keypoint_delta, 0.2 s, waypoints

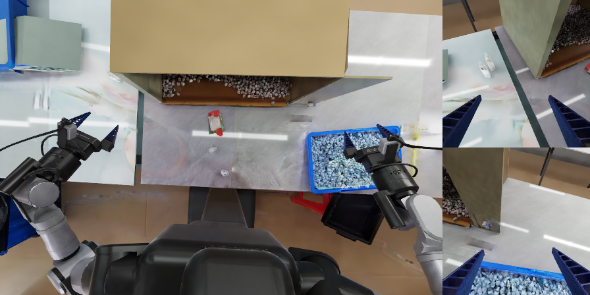R 478 722 38, -11 54 83, 96 -14 23, 103. L -405 725 70, 35 56 75, 90 1 -43, 103. Camera 936, 0 100 -3, 100 0 0

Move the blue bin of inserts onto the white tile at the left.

R534492508531504518530479495
